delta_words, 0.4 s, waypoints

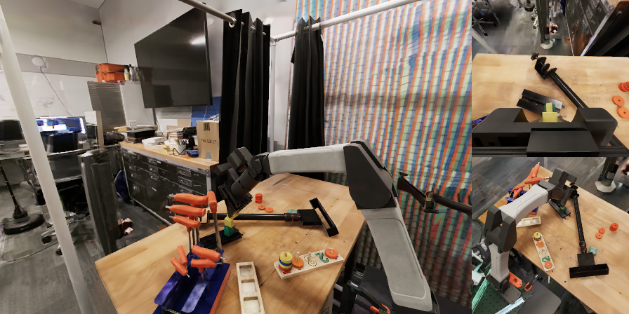R -17 362 611, -50 74 44, 66 0 75, 28. Camera 470, -1 24 97, 100 2 0

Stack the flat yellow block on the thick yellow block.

R left 12 down 7 away 9 tipaway 2 tipleft 2 close 11
